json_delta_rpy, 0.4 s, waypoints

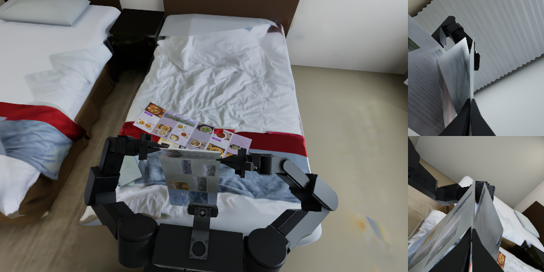R 276 -41 462, -2 100 -2, 81 3 58, 1. L 326 170 431, 1 -100 1, 83 2 55, 1. Camera -101 -2 1152, 57 3 -82, 9 -100 3

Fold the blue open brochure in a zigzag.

{"right": {"position": {"x": 3.9, "y": -0.4, "z": -3.1}, "rotation": {"roll": -0.2, "pitch": 0.7, "yaw": -0.5}, "grip": 0.00}, "left": {"position": {"x": 0.0, "y": -0.1, "z": -1.7}, "rotation": {"roll": -0.1, "pitch": 0.1, "yaw": 0.0}, "grip": 0.00}}
